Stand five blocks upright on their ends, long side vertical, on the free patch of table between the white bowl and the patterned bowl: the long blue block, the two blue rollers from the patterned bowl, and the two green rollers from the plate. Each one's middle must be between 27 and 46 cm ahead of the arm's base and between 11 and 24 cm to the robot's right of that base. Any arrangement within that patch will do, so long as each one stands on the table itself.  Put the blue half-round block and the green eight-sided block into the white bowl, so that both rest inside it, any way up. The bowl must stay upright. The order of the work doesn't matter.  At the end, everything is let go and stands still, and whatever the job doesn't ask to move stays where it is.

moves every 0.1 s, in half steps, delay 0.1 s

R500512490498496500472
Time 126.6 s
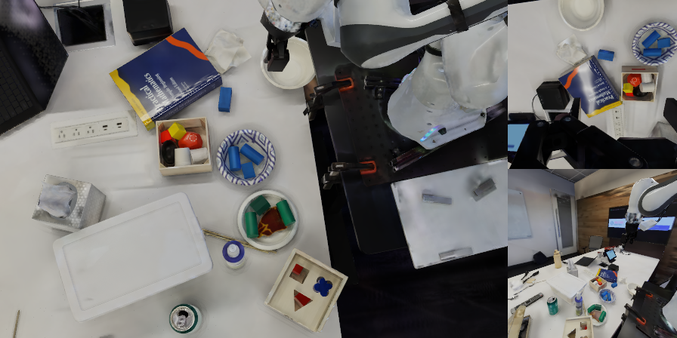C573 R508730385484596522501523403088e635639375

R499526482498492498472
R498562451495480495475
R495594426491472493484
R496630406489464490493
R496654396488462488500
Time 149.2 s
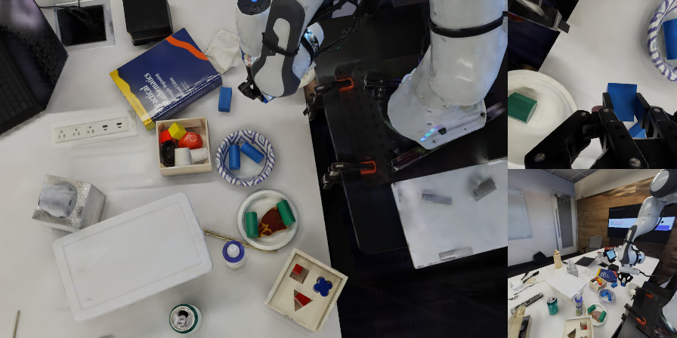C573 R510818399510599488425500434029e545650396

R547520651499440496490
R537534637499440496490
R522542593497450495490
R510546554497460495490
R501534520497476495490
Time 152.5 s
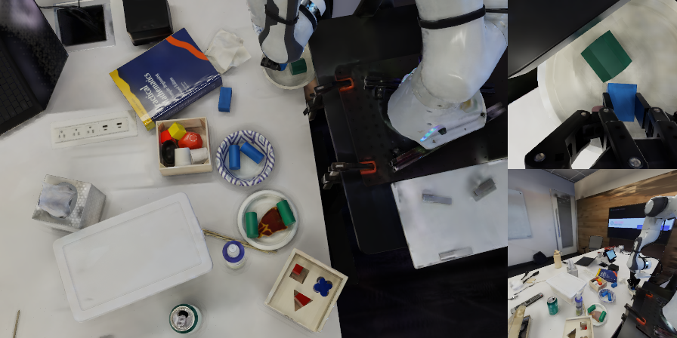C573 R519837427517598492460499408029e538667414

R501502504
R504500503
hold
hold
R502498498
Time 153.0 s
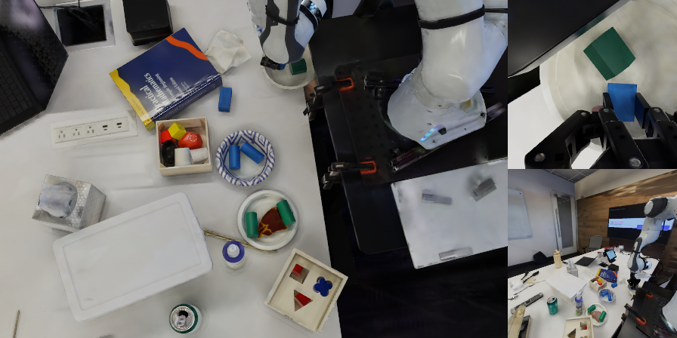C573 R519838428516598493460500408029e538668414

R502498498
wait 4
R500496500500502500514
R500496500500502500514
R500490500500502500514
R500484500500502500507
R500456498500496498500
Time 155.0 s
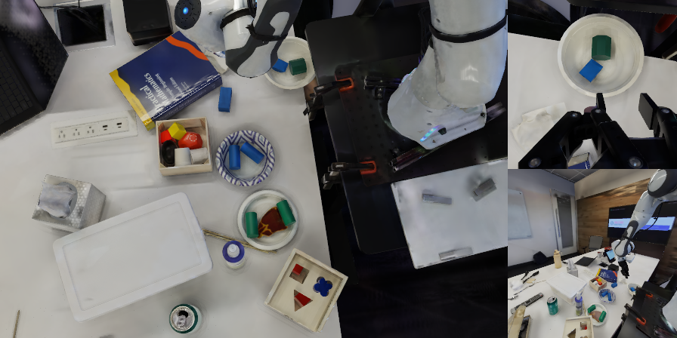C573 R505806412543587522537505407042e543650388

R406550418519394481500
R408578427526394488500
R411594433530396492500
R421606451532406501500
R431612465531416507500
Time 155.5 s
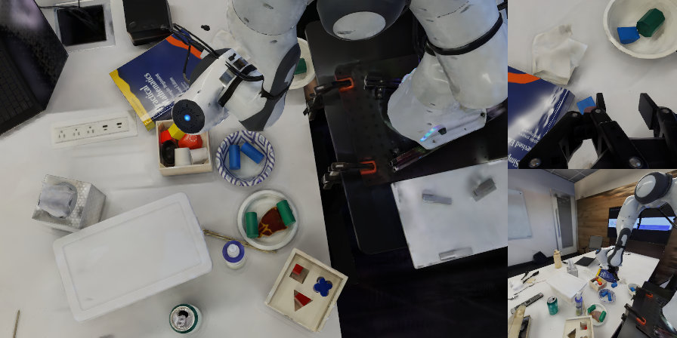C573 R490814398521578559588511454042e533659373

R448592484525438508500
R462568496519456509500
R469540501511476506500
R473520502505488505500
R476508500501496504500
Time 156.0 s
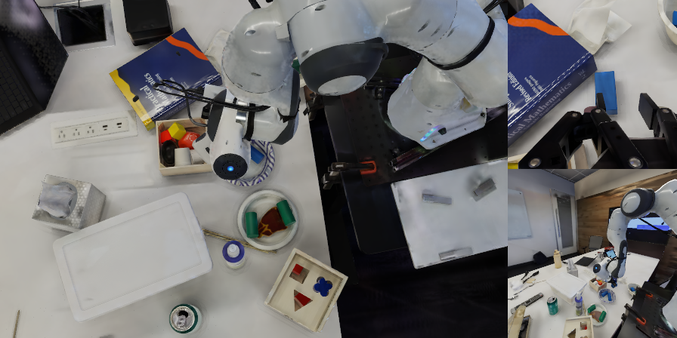C573 R486827395495570572598518489042e527671360

R478506499
R482506497
R485506496
R489506494
R493506495
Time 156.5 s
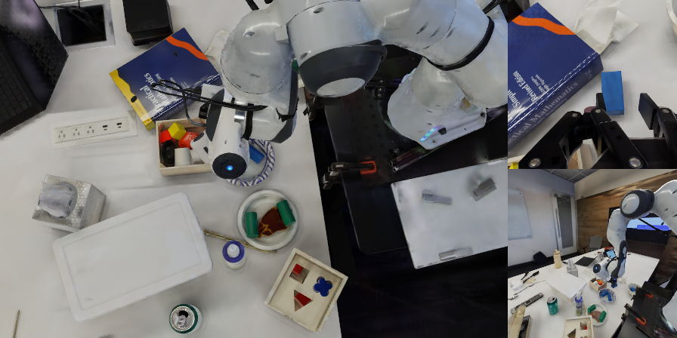C573 R483828395494570571598519490042e526671360

R496506497
R498504500
hold
hold
hold
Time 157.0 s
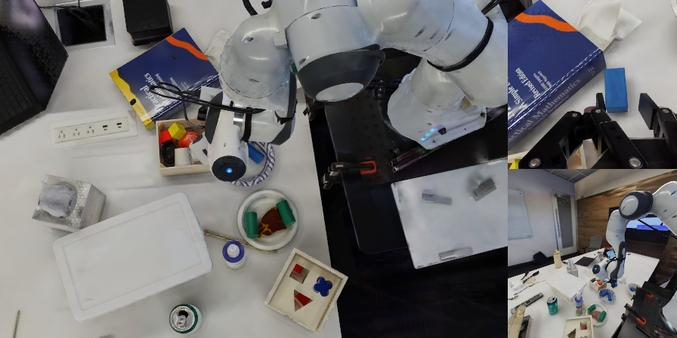C573 R482829395493569572598520491042e526673359

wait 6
R499514508495500491509
R498530516491500482509
R496544524484500471507
R495556530481500465500
R497560530483498469500
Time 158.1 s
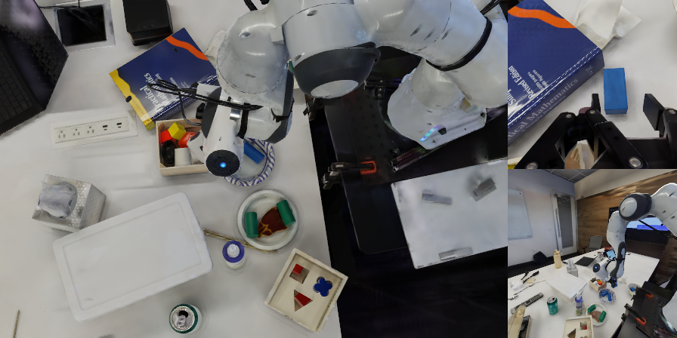C573 R482831397498572569599513490052e525674361

R498562524487498478500
R501558518492498485500
R502554510496498489500
R500540502495498493500
R498526498497498493500
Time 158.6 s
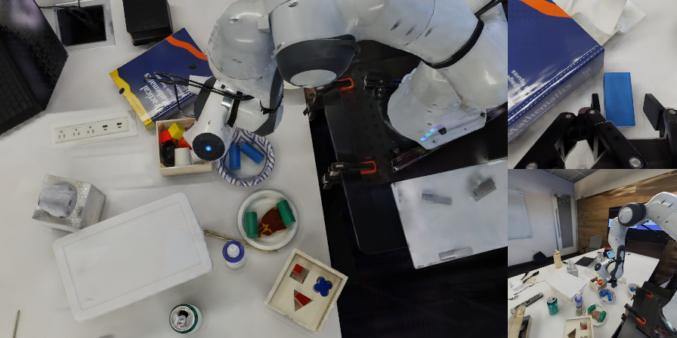C573 R482839402505576565599502489052e521680368

R496514497497498495500
R496508497
R498506498497498495500
R500506498497498495500
R502506498
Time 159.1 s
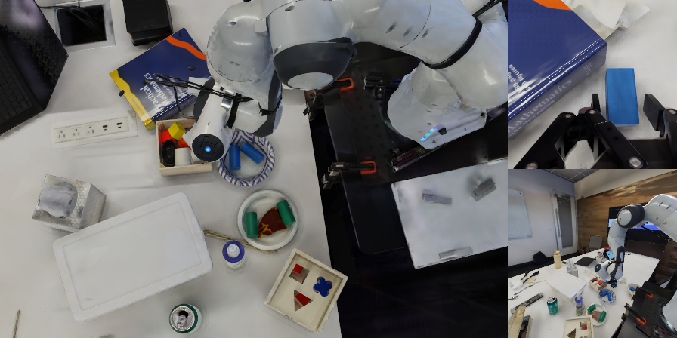C573 R482841402505576565599502490052e520682368

R502506498
R502504498
hold
hold
hold
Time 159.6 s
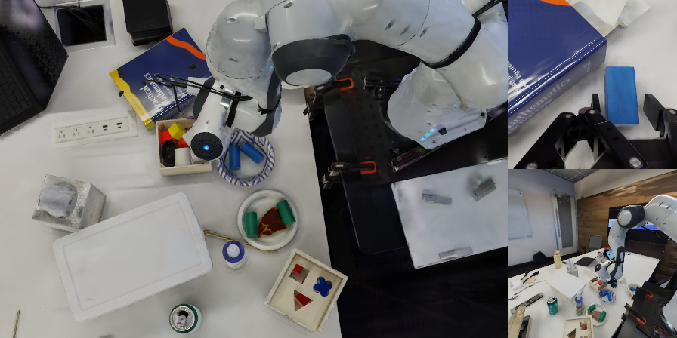C573 R482842402506577564600500490052e520683369

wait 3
R500498500500500500460
R500498500500500500460
R500498500500500500460
R500498500500500500460
R500492500500500500470
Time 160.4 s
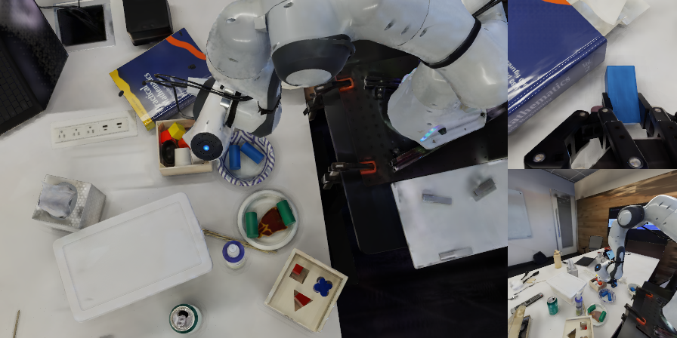C573 R482842402506577564600500490030e520683369

R502488498500500500470
R509460493496498497470
R516434488493498495490
R525398484476496484490
R532368479460494473490
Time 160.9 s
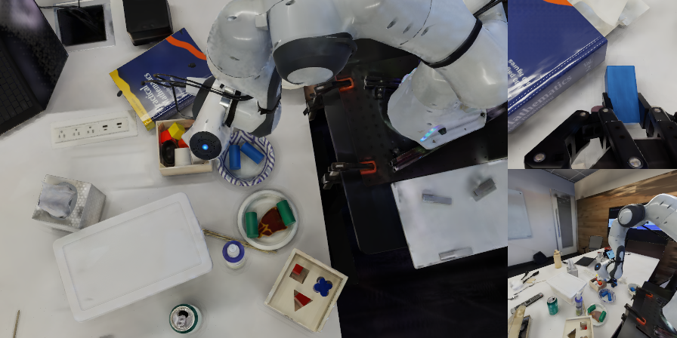C573 R482840401507578562600498491030e521680371

R531364485448494468490
R530370491442494467490
R527390494437496466490
R528410492435496463490
R520430489427498464490
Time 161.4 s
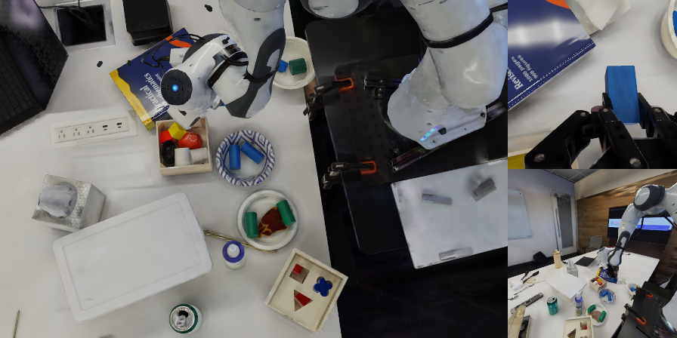C573 R483821398523591533597476497030e531663388

R510444485418500465490
R495466483409502476490
R482486483401504485490
R475522480398502502490
R469548477396500516490
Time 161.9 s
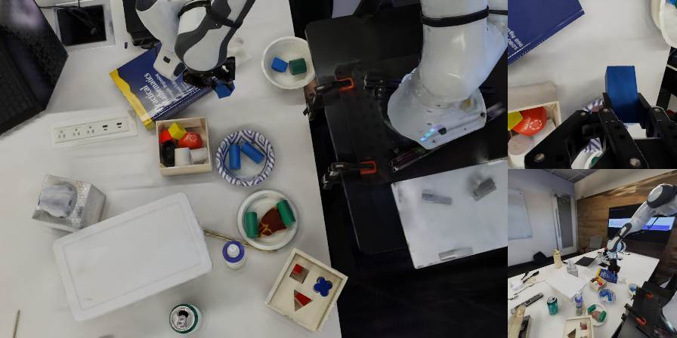C573 R483811396537591482593465512030e539664410

R473572476405496528490
R476582472414492535490
R482570473433490530490
R486554472450490524490
R488528472470490513490
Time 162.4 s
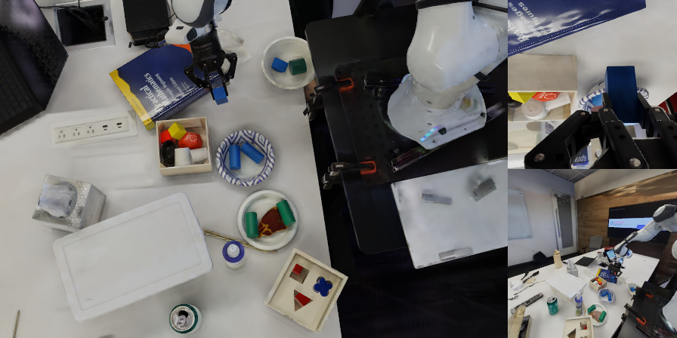C573 R480823396522575438596493526030e545683433

R492508474483492505490
R497496479492492499490
R502490484494494497490
R508492487497494495490
R512494488497494495490
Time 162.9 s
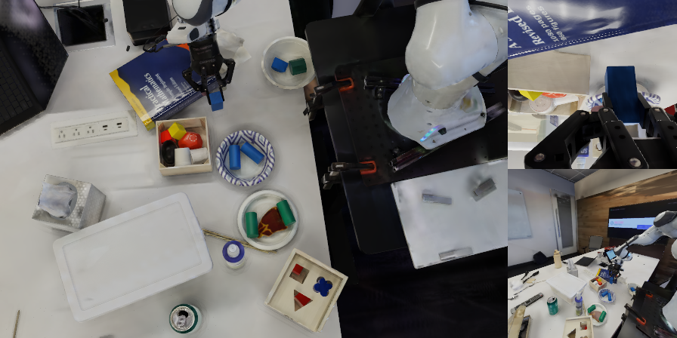C573 R477826394519571432596502528030e546691437

R510498489497494495490
R507500493
R503502496
R500504500
R502504502
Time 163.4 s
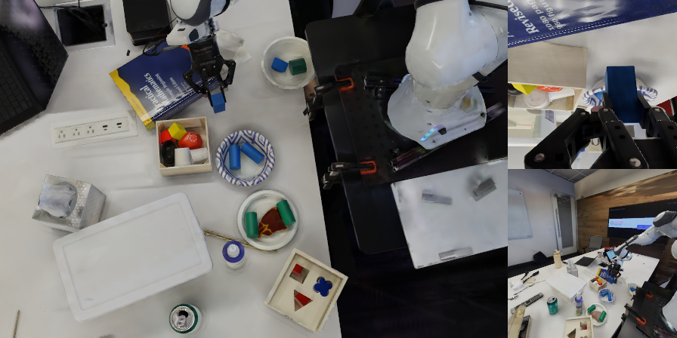C573 R478825392522569431595500530030e545691437

R502504502
R503504505
R501504504
R502502502
hold
hold
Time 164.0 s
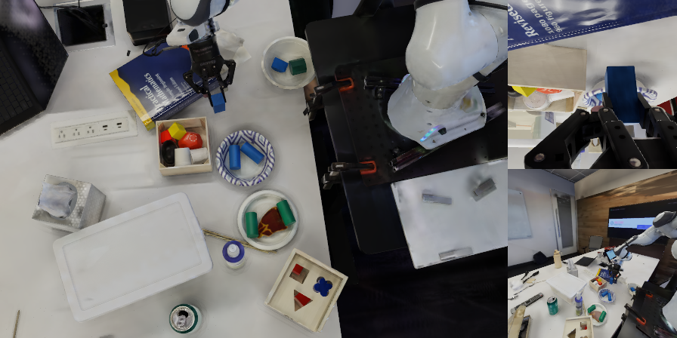C573 R478825393522569431595500530030e545692437

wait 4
R500512502
R500526502
R500536500502500500490
R498544498
R496548497
R492548499
R490546500
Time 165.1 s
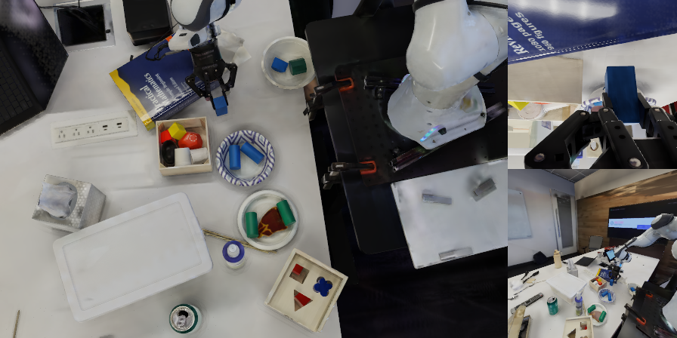C573 R480830392523568431595499531030e544695436

R490544502503502505490
R490534502505502505490
R491524503505502505490
R491514503
R493510505
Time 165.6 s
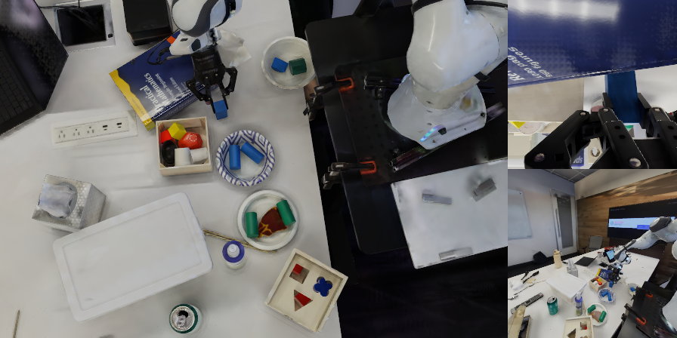C573 R479835392523569431595499530030e542699436

R493510505
R493510503
R496508501
R498506498
hold
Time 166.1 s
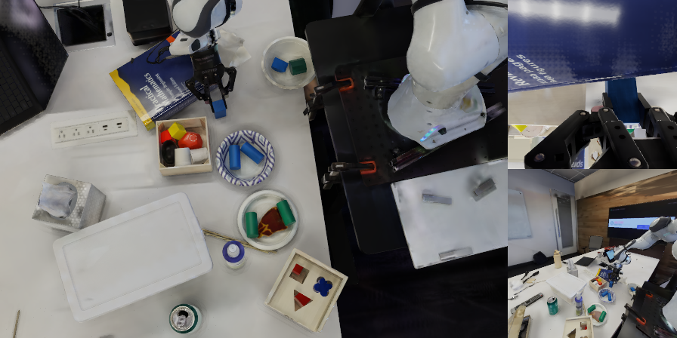C573 R478836393521570432595500530030e542699436

hold
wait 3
R500500498500500500528
R500500498500500500528
R500494500500500498528
R500484502498500498520
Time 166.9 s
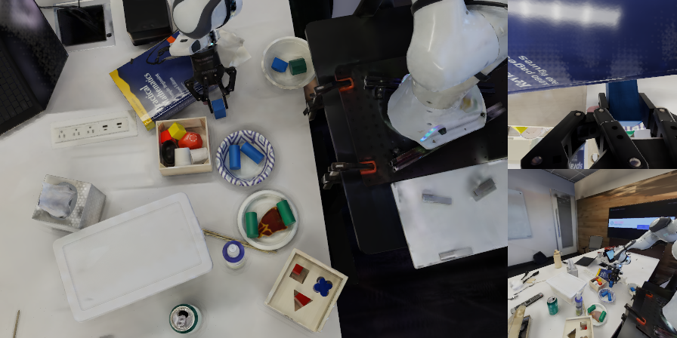C573 R478837393521571432595501531042e542699436

R496450514498500498511
R494420523
R498382526512518490500
R508352526523536479500
R523362508542556466500
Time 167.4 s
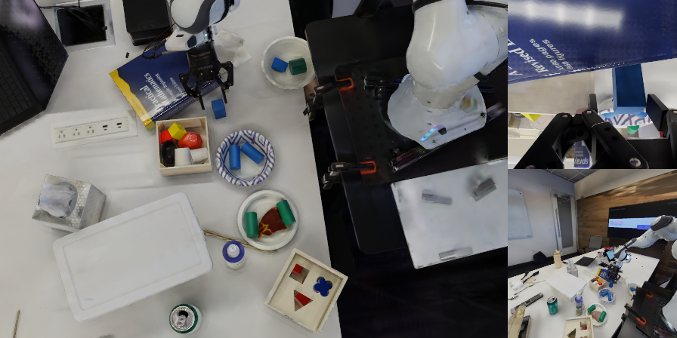C573 R475831394518572433597500526057e543695436

R536384491555566458500
R548418475566568452500
R554444468573568449500
R551462470577564447500
R545468473577562449500
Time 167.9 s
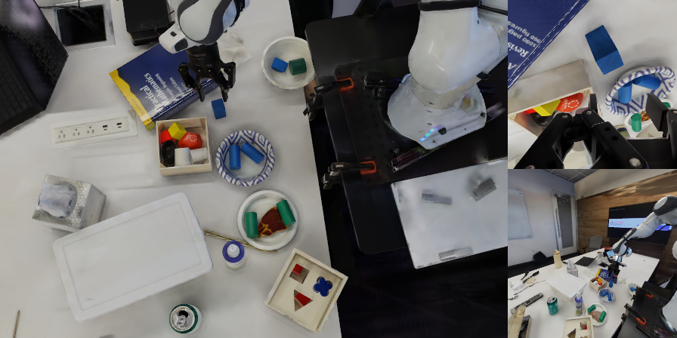C573 R477818391516587453595473483057e543671423

R538474478576558451500
R531478481576556455500
R531486481576558455500
R534490477576560451500
R532494475577568449500
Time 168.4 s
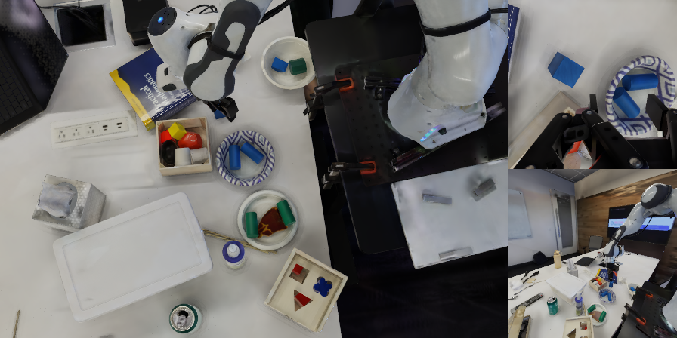C573 R484818382533593487571466438057e533663396

R523500471576572451500
R519512469572580453500
R517522466568586456500
R516530464555596460500
R514532462542604464500
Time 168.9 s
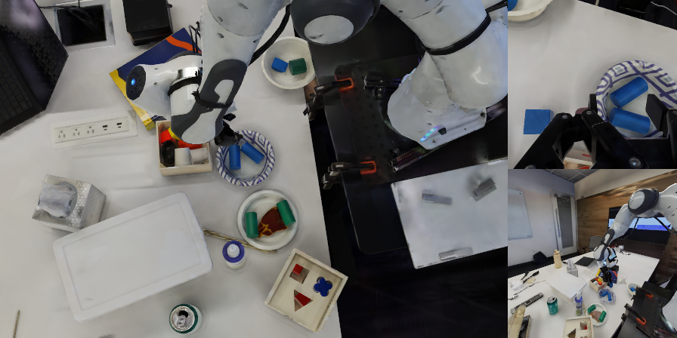C573 R492820373557582505526488404057e526669378

R512528465525606471500
R509522469512602478500
R506510477501582484500
R501500484496562489500
R494492487495540493500
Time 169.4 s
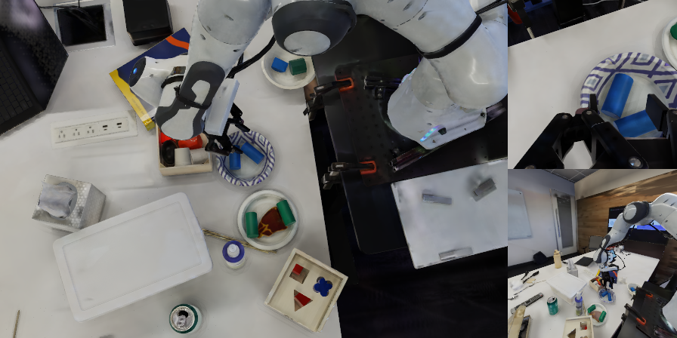C573 R496828368564574480469501405057e521678380

R490488484497524495500
R491486480496514497500
R491484480498510498500
R491484482498510498500
R490486486498510498500
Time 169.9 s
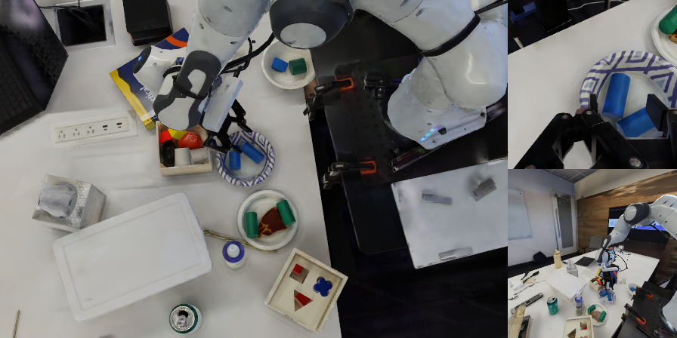C573 R496829368563573473459501409057e521679383

R491486491498508498500
R493486495
R496486497
R500488500
R502488500
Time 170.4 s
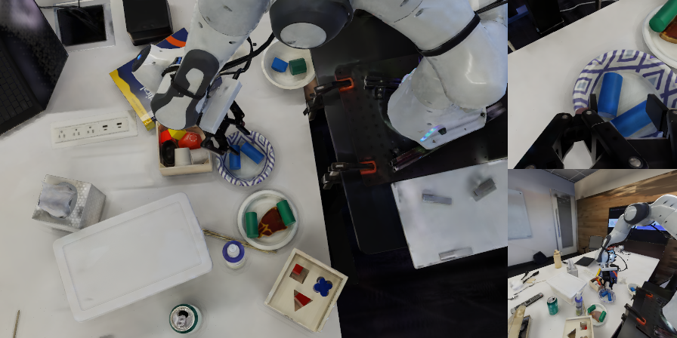C573 R495828366562573470455501410057e521679383

R502492500
R502494500
hold
hold
hold
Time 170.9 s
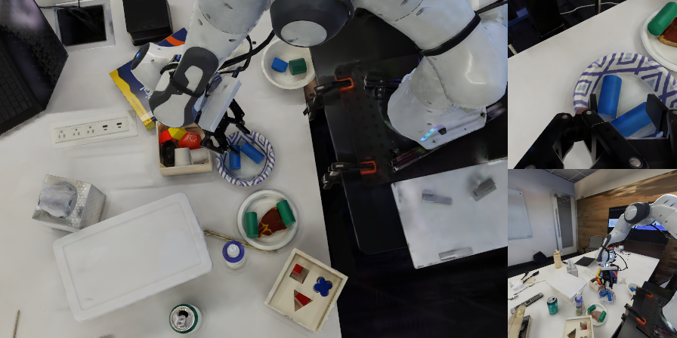C573 R495827366563572469455501411057e521679383

hold
R509518495500500500492
R517534493500500500492
R524548490500502500494
R528562486
R526570486
R526570488
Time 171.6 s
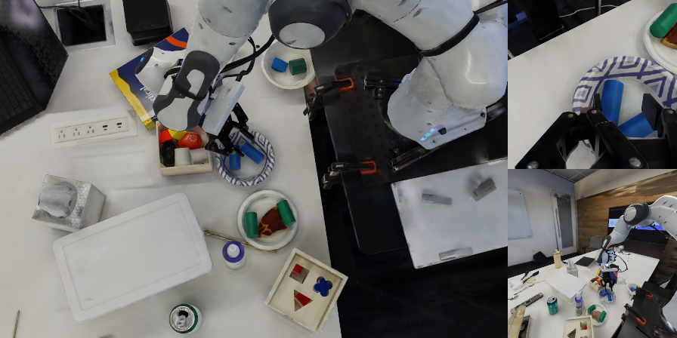C573 R498830365564571469455501411049e520681383

R522566489
R520560491
R511546494
R507534497
R500526498
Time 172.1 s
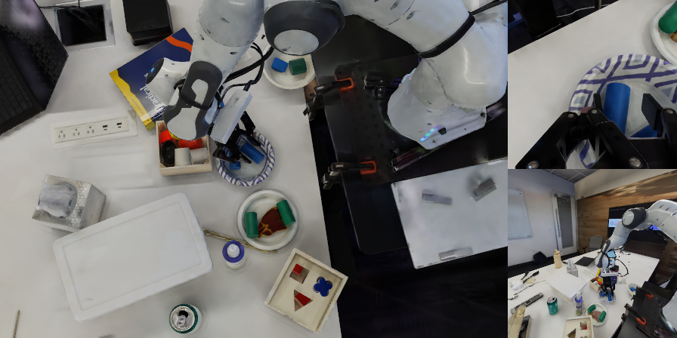C573 R502838363564570469454502411048e519685383

R498520500
R498520500
R498520500
R502518500
R504514501
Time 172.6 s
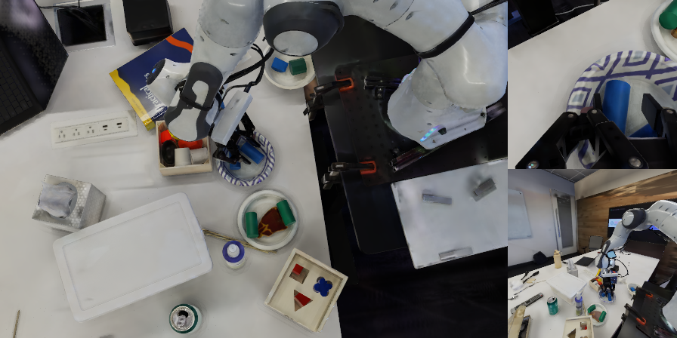C573 R502839363563571469454502411048e519686383

R504508501
hold
hold
hold
hold
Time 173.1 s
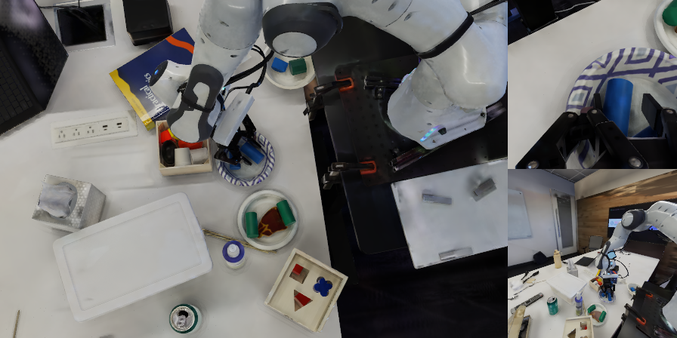C573 R502841363562572469454501411048e518687383

hold
hold
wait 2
R500498502500502500460
R500496502500502500460
R500496502500500500460
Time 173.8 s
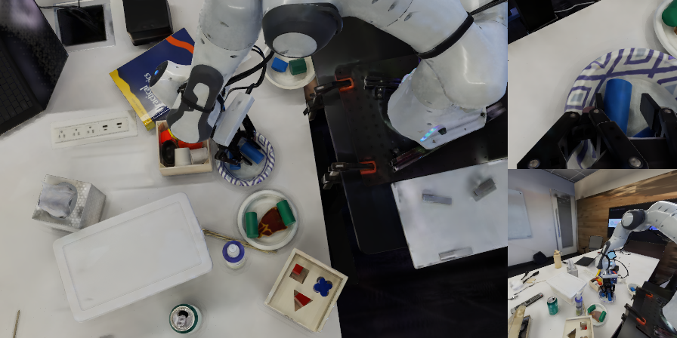C573 R502841362562572468454501411041e518687383

R500496502500500500464
R502490502500500500471
R504484501500500500471
R510452502502504500471
R516424501502506500490
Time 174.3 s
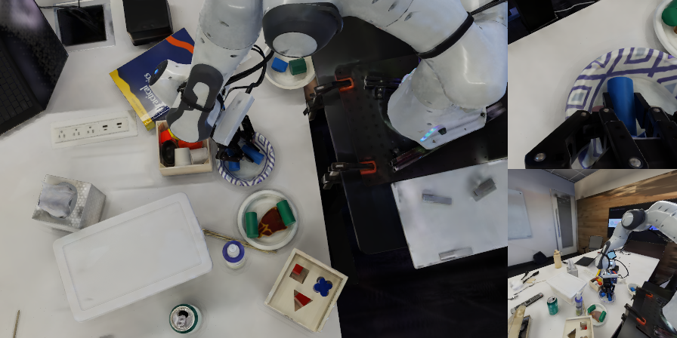C573 R502840363562572468454501411029e519685383

R522372514514522500490
R529332525527536498490
R525332561551552500490
R523344587570560503490
R518398606587558514490
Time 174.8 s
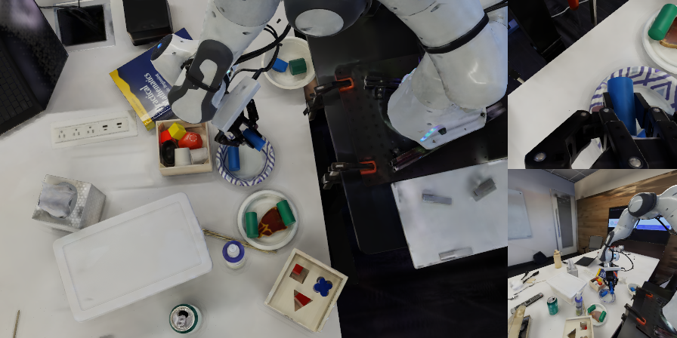C573 R503820369556576468439512422029e527668381

R514444616596552519490
R512490615601544528490
R507518610600538536490
R502536602596534543490
R499544595594534547490
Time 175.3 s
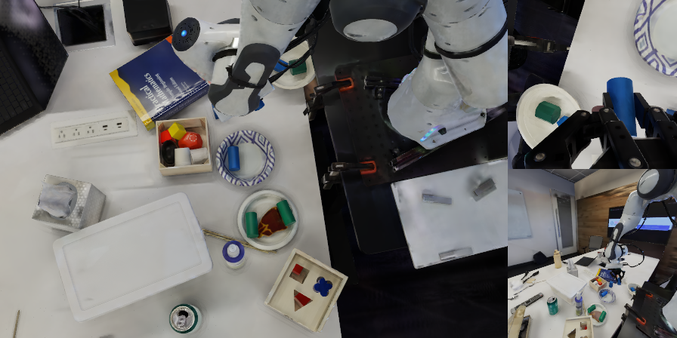C573 R502813391536593506416535460029e539653368

R494550588591534551490
R490558588593536553490
R486560579589536552490
R480562574587534550490
R477554559570526541490
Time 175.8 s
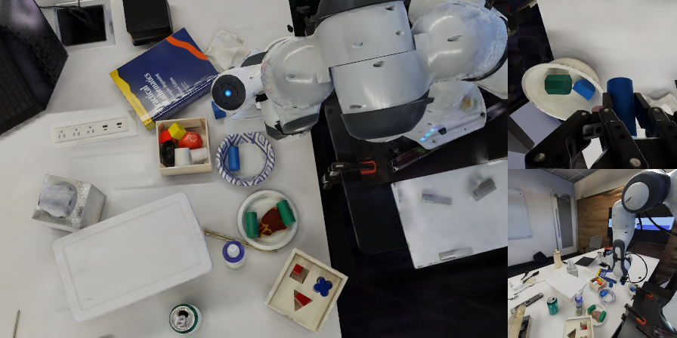C573 R504819404516586549402519499029e540665338

R472546548554520533490
R472534536533510521490
R477522529519506511490
R482514522509504506490
R488512514506504503490
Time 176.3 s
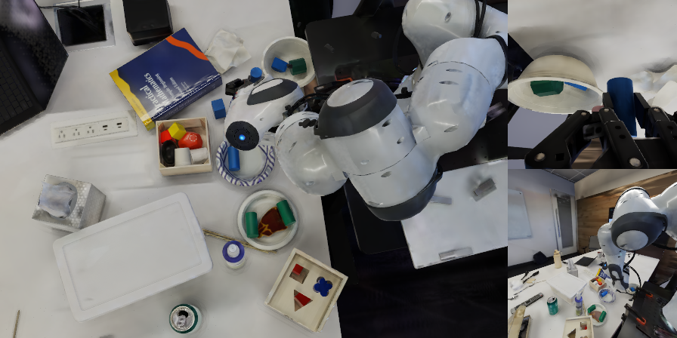C573 R503824410508572569401501511029e546687316

R493512507
R495514505
R497514504
R501514504
R504512503
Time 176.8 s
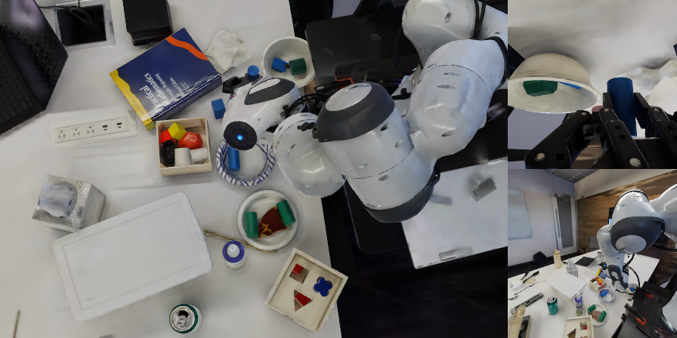C573 R501824411507571570401499512029e545689316

R504508499
R504504499
hold
hold
hold
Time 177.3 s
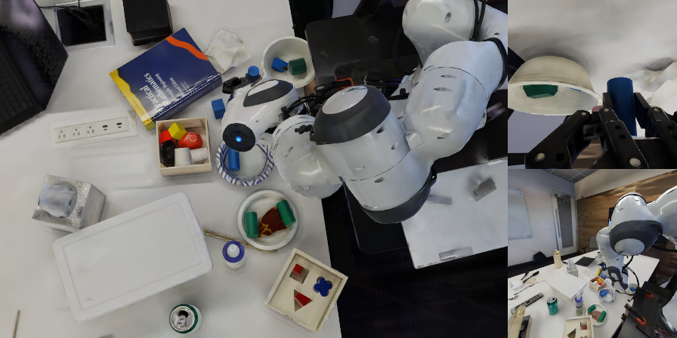C573 R501826412509570570401499513029e545691316

R503498496
R501498496
R501498496
R501498496
R501498496
R501498496
R502510498
R502524498
R504536501
R500544502
R497546508
R494550511
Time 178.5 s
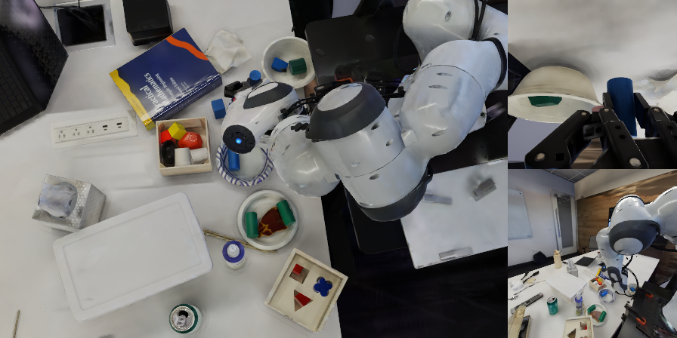C573 R502830410510572569401501514029e543692317

R494550515
R494550515
R494546515
R492544515
R492534515
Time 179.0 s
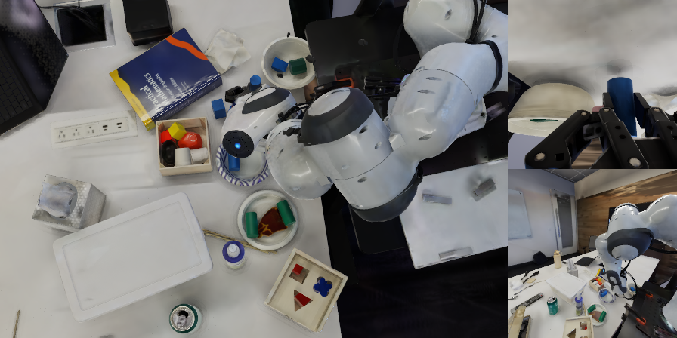C573 R503836410511572569401502514029e541697317

R492524515
R494518515
R494514513
R494512511
R494512511
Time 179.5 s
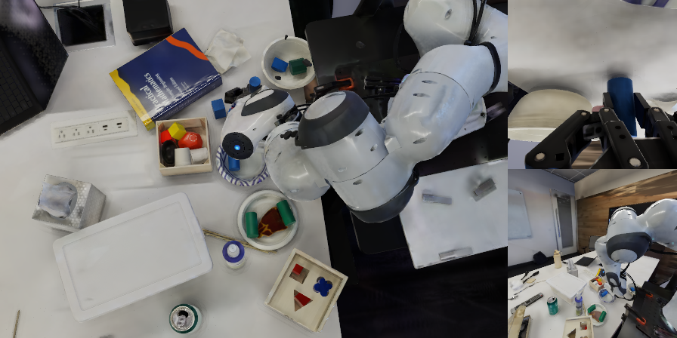C573 R502838410511571569401502514029e540699317

R496512512
R496510510
R497506506
hold
hold
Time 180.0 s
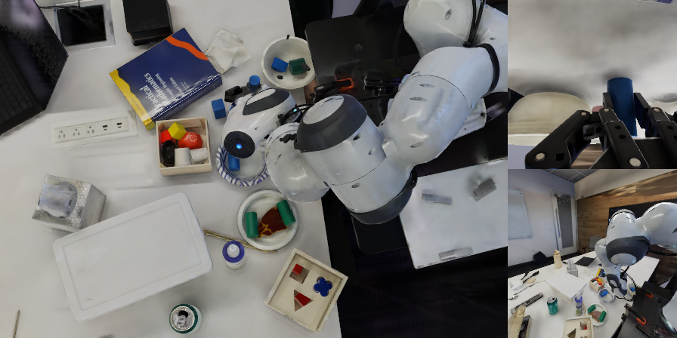C573 R502839412510571570401500514029e540702317

hold
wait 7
R498502500500498498522
R498500500500498498522
R499496496500498498522
R499490494500498498514
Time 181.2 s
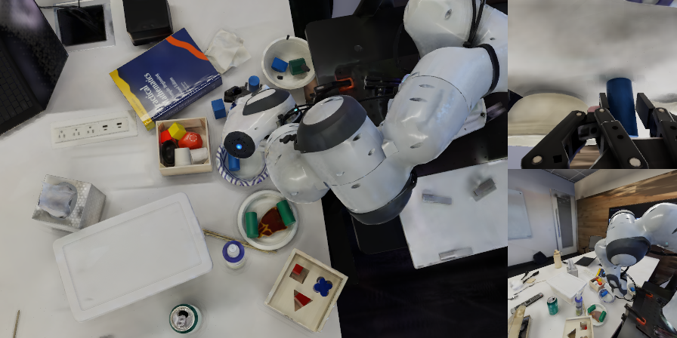C573 R502840412509571570401500513041e540702317

R499462482500500498505
R497436469
R491392440485496492500
R495356414471494481500
R506346400443492465500
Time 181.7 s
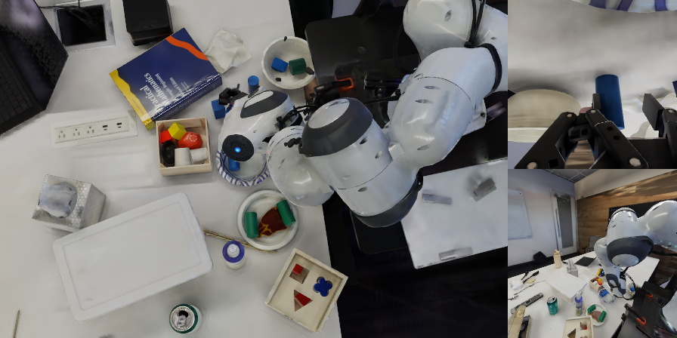C573 R497835408506571570400499510050e542697318

R515348393418492453500
R520368396398496452500
R512380399385502458500
R501400401378506475500
R491414401380508489500
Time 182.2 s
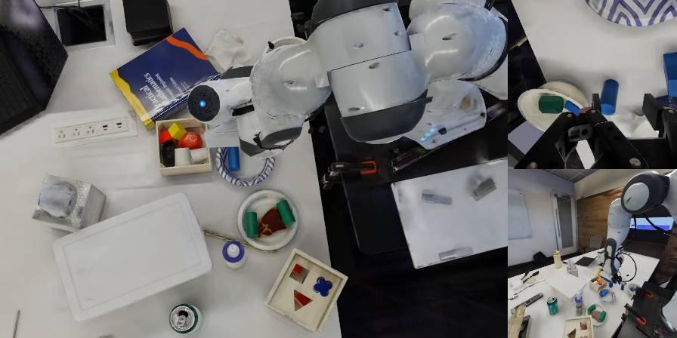C573 R496819391524592532403525501050e539663344

R490446407392506507500
R494476412404504519500
R500506421419502528500
R503524430430500532500
R503538444440498537500
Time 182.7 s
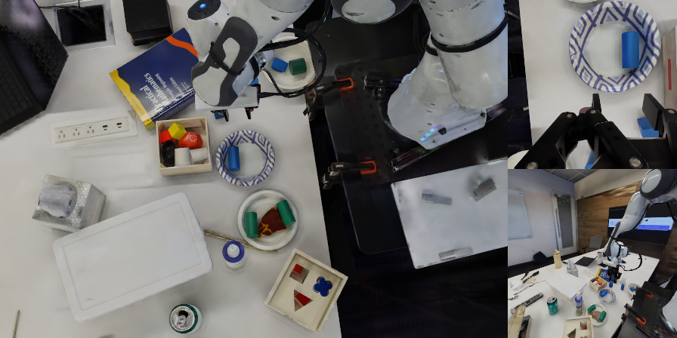C573 R492814377516593468401515495050e539653380

R501552456445498540500
R500560464451496541500
R493564469453494539500
R490550476463494533500
R488536476469494528500
